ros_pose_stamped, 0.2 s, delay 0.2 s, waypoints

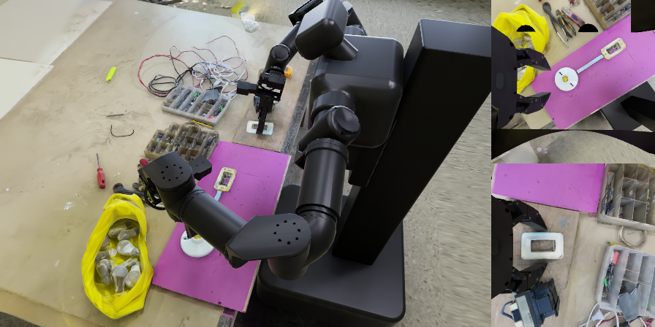R 270 -210 24, 14 2 -99, 16 -99 0, 89. L 330 403 169, 0 0 -100, -83 55 0, 62. Camera 30 816 995, 19 -63 -75, -96 -29 0
right_pose: {position: {x: 0.2704, y: -0.2101, z: 0.0237}, orientation: {x: -0.994, y: -0.081, z: -0.070, w: 0.005}}
right_gripper: {position: 0.0888}
left_pose: {position: {x: 0.3303, y: 0.4027, z: 0.1693}, orientation: {x: 0.472, y: -0.882, z: 0.002, w: 0.002}}
left_gripper: {position: 0.0621}

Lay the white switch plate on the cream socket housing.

right_pose: {position: {x: 0.2704, y: -0.2101, z: 0.0277}, orientation: {x: -0.994, y: -0.082, z: -0.071, w: 0.004}}
right_gripper: {position: 0.0302}
left_pose: {position: {x: 0.3301, y: 0.4021, z: 0.1689}, orientation: {x: 0.472, y: -0.881, z: 0.002, w: 0.002}}
left_gripper: {position: 0.0622}
